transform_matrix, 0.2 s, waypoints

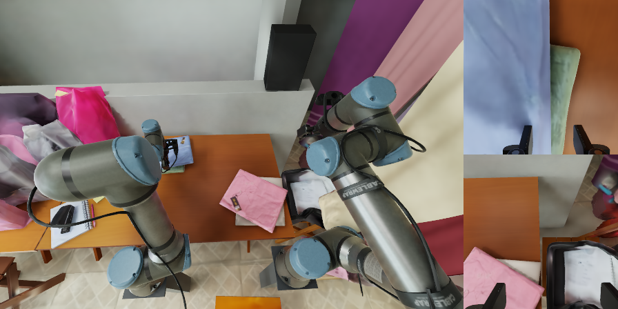R 371 -364 409, 43 0 -90, -1 -100 -1, 88. L 518 302 54, 0 0 -100, -97 -23 0, 41. Camera -101 -34 919, 62 -3 -78, -4 -100 0
right matrix: 0.902 -0.015 0.432 0.371 -0.017 -1.000 0.002 -0.364 0.432 -0.009 -0.902 0.409; gripper: 0.088
left matrix: 0.228 -0.974 0.001 0.518 -0.974 -0.228 0.000 0.302 0.000 -0.001 -1.000 0.054; gripper: 0.041

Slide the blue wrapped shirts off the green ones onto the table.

left matrix: 0.228 -0.974 0.002 0.518 -0.974 -0.228 0.001 0.302 0.000 -0.002 -1.000 0.051; gripper: 0.001
